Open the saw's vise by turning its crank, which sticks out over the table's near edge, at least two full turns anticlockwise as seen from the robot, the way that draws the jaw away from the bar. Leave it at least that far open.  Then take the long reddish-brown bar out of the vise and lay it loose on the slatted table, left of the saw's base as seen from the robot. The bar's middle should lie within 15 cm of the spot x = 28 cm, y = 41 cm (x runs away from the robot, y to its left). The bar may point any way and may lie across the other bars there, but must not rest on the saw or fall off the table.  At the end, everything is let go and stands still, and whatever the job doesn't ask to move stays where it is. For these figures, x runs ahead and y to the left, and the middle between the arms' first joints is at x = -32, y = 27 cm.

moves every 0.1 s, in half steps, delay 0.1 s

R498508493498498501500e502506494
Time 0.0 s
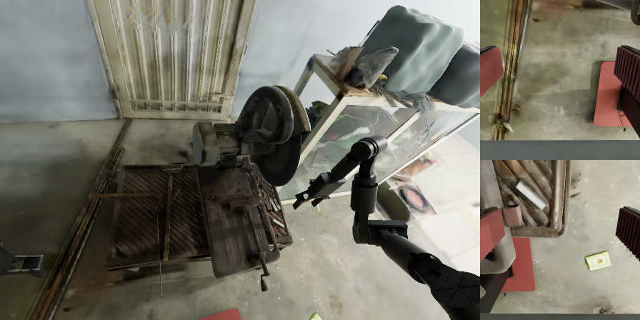C548 R615676348500600498597500525087e653644310 L403673271499600499596502529087e388645227

R493536473490492507500e511522476
R485564444481484515500e521540454
R481588414473480523500e530556430
R477598388467480534500e539564405
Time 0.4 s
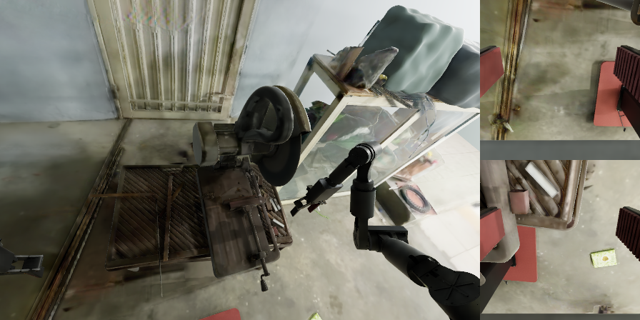C548 R612686338490599486593514535087e657650302 L403673271499600499596502529087e388645227

R475596366465484544500e548566382
R476582356466490549500e552560367
R478562357466498553500e553548355
R485540367472508556500e554534345
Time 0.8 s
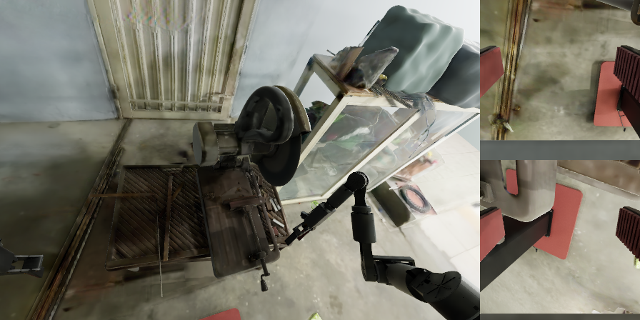C548 R606702310459583462576554537087e666661278 L403673271499600499596502529087e388645227

R494518388478518556500e553520340
R506500412483526551500e548504345
R520490437490534543500e539490353
R530484461495536534500e530482371
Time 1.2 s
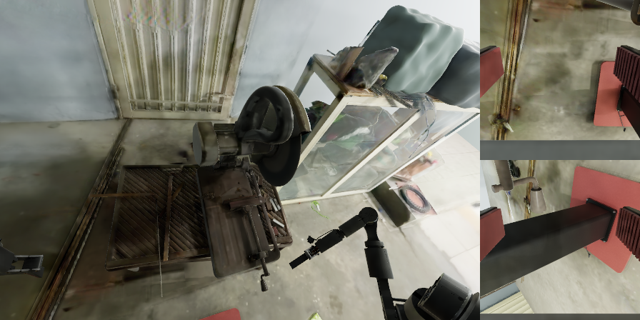C548 R606701291423554466550584519087e676663247 L403673271499600499596502529087e388645227

R534482476497532526500e524478392
R532486488500526516500e515480423
R524496494500518508500e510486451
R511502497499508502500e504494478
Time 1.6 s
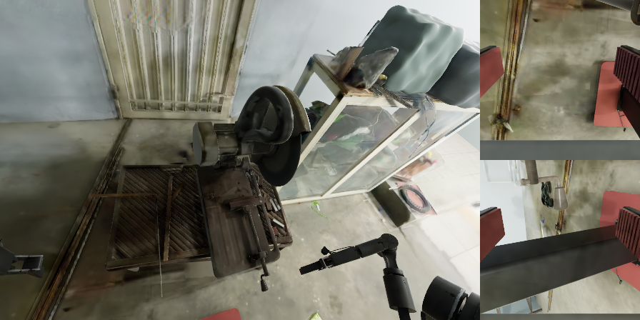C548 R611697289413544478542590512087e679661232 L403673271499600499596502529087e388645227

R505506497
R502506499
R502504499
R502504499
R502506499
R502504501
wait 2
R489500495499506502460
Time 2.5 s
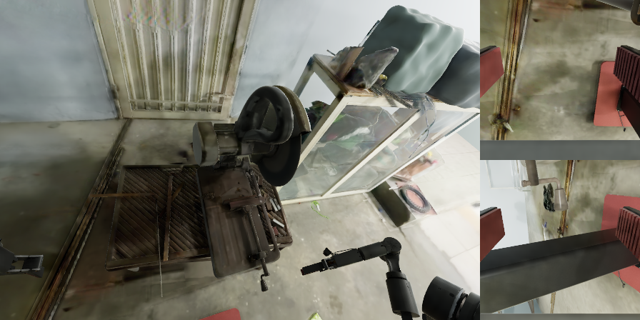C548 R611698289412544479542590511082e678660228 L403673271499600499596502529087e388645227

R478500490500512506460
R473500486500514506460
R475500487500514506468
R475500487500514506488
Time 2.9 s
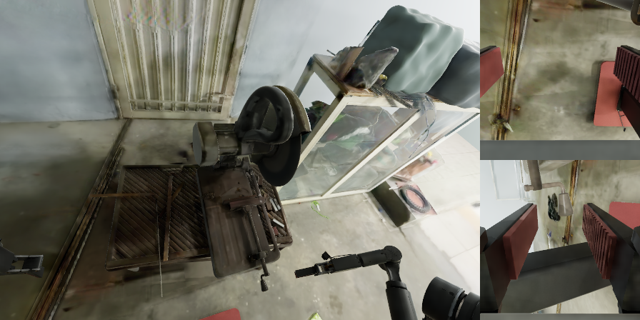C548 R606698287409540488539592507027e673660221 L403673271499600499596502529087e388645227

R482500491500510506500
R480498490500510506475e489488464
R476498489500512506475e488482453
R475500485500512506486
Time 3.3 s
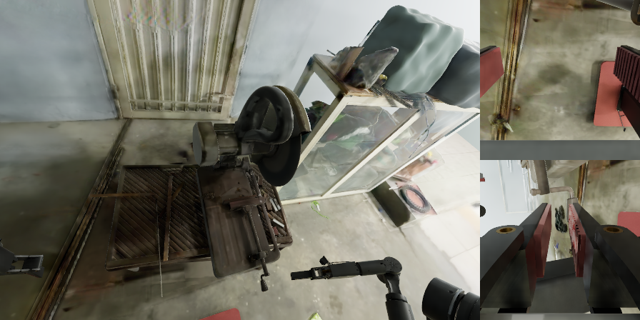C548 R602698284407536496536593505000e667659212 L403673271499600499596502529087e388645227

R475500485500514506500
R475500485500514506500
R482500489499510504500e505472460
R482498491499510504500e516466459
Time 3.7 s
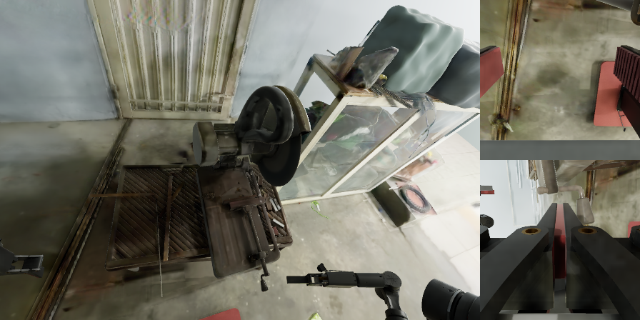C548 R597698282405532504532595502000e662655202 L403673271499600499596502529087e388645227

R476500483500512506500
R475500485500514506500
R475498487500514506500e493466457
R475500487500514508500e506460458
